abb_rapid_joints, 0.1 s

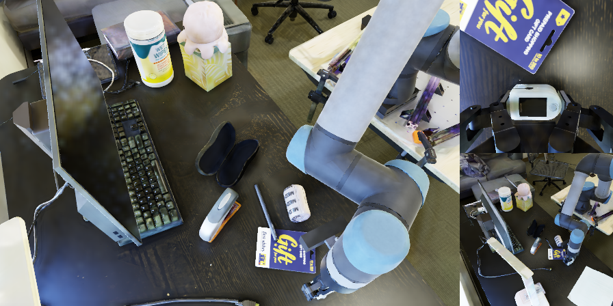R joints -161 -56 109 -143 -90 116, 500 315 22, 0 0 -100, -99 13 0, 57. Camera 737 329 718, -29 -48 -82, -84 54 -2
MoveAbsJ [-161.0,-55.5,108.5,-142.9,-90.1,116.5], vmax, fine, tool0;
g_MoveTo 57.0;

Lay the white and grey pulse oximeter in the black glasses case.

MoveAbsJ [-161.0,-57.0,108.3,-141.2,-90.1,116.5], vmax, fine, tool0;
g_MoveTo 16.9;
